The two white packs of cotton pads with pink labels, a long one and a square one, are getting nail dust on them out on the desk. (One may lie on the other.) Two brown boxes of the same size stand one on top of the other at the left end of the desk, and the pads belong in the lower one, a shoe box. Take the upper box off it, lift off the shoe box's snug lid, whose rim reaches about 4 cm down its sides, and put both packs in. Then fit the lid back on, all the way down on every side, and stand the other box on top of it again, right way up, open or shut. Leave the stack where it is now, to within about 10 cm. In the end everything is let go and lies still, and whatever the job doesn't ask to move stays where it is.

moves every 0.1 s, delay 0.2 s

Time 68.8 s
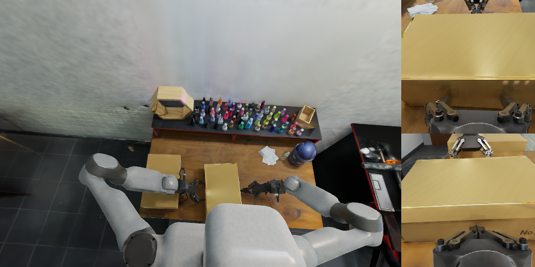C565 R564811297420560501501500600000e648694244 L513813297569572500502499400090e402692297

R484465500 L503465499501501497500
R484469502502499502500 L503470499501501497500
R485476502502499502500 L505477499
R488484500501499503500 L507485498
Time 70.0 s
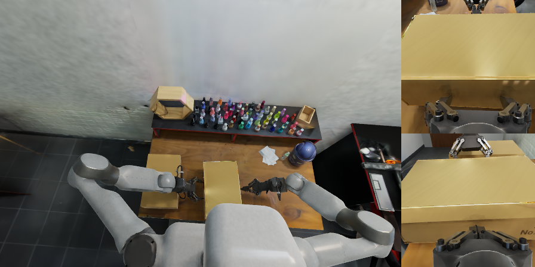C565 R561800297420560501501500600000e650691236 L511801297570572500501499400090e398682294

R490492500 L509491498500501497500
R490492500501499503500 L509491498500501497500
R490493500501499503500 L509491498500501497500
R490493500501499502500 L509491499500501497500
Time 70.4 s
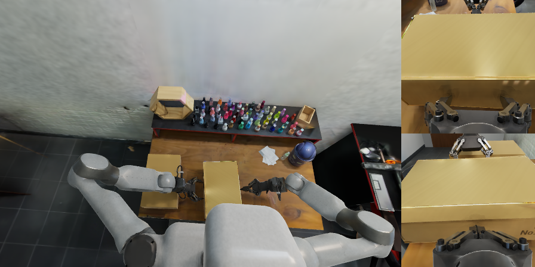C565 R561800297420560500501500600000e650691236 L511801296570572500501499400090e398682294

R490493500 L509491499500501497500
R489492500501498502500 L509491499501501497500
R490492500501498503500 L509491499501501497500
R490492500501498503500 L509491499501501497500
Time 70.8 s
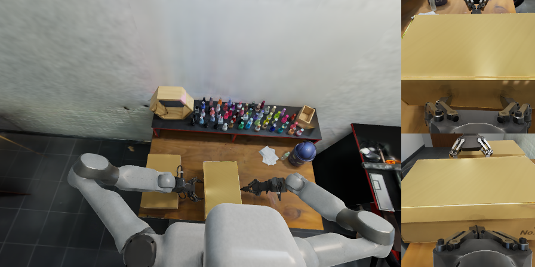C565 R561800297420560500501500600000e650691236 L511801296570572500501498400090e398682294

R490493500 L509491499500501497500
R490493500 L509491498500501497500
R490493500 L509491499501501497500
R490493501 L509491499501501497500
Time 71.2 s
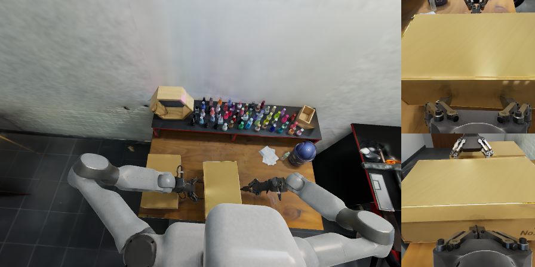C565 R561799297420560500500500600000e650691237 L511801296570572500501498400090e398682294

R490493501 L509491499501501497500
R490493500 L509491499500501497500
R490493500 L509491498500501497500
R487489500 L507486499500501497500
R485485501 L505482499501501497500
R479472501 L498472500
R474463501 L493465499
